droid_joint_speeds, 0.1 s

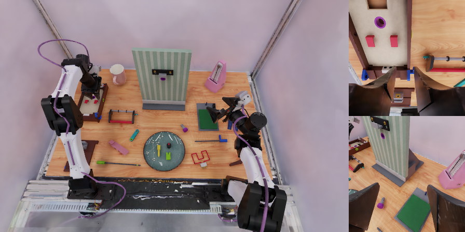R joints -11 60 28 38 -49 4, 335 -244 255, 80 60 5, 61 -80 0, 86. L joints 8 131 124 -69 2 9, 462 366 107, 22 0 -97, -3 -100 -1, 32. Camera -120 -49 917, 50 -1 -86, 1 -100 2

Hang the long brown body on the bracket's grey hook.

[0.00, 0.00, 0.00, 0.00, 0.00, 0.00, 0.00, 0.00, 0.02, -0.10, 0.13, 0.01, 0.00, 0.63]
